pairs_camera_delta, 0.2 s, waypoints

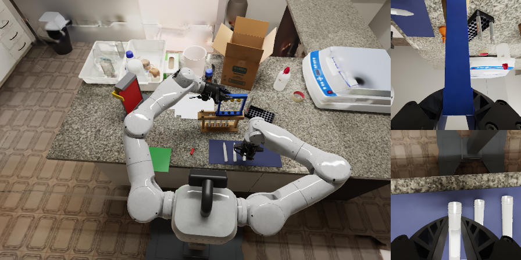R 269 134 1131, -3 56 83, -99 -11 4, 15. L 181 -172 1051, 90 22 38, -2 -84 54, 20. Camera 1079, 1 -54 -84

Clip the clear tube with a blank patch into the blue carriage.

R: position x=-11 y=-21 z=-4 rotation rx=+7.7 ry=-3.4 rz=-1.8 grip=-15 | L: position x=+0 y=+0 z=+0 rotation rx=+0.0 ry=+0.0 rz=-0.1 grip=-20
